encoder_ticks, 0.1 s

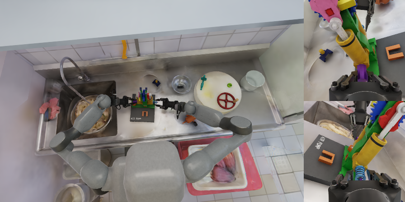R joints 14 26 -86 96 30 23 -10, 488 -89 92, 36 82 -45, 86 -11 50, 36. L joints 5 -39 44 -88 -16 -2 45, 513 67 86, 17 -73 -66, -91 13 -38, 22. Camera 75 -44 1285, 34 -2 -94, -10 -100 -2
2205,2339,1066,3144,2394,2307,1929,36,2107,1599,2549,1050,1864,2031,2556,22

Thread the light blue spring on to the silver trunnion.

2206,2336,1065,3143,2394,2304,1928,37,2107,1599,2549,1050,1864,2031,2556,0
